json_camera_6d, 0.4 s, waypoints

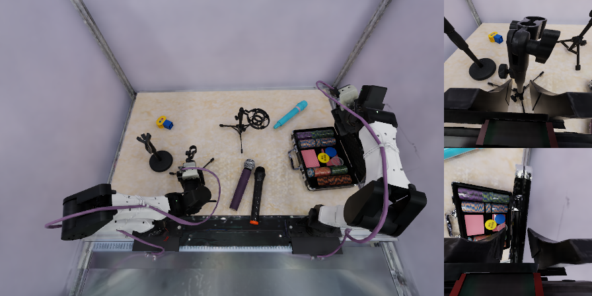R 493 -88 764, 32 -18 93, 86 -37 -36, 51. L -124 92 837, -11 -77 63, 99 -11 3, 45. Camera 862, -4 -49 -87
{"right": {"position": [0.493, -0.088, 0.764], "rotation": [-0.407, -0.913, -0.037, 0.857, -0.368, -0.360], "gripper": 0.051}, "left": {"position": [-0.124, 0.092, 0.837], "rotation": [-0.049, -0.630, -0.775, 0.993, -0.114, 0.029], "gripper": 0.045}}

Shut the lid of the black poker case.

{"right": {"position": [0.443, -0.072, 0.782], "rotation": [-0.479, -0.878, -0.009, 0.743, -0.400, -0.536], "gripper": 0.050}, "left": {"position": [-0.122, 0.092, 0.837], "rotation": [-0.055, -0.632, -0.773, 0.994, -0.112, 0.020], "gripper": 0.044}}
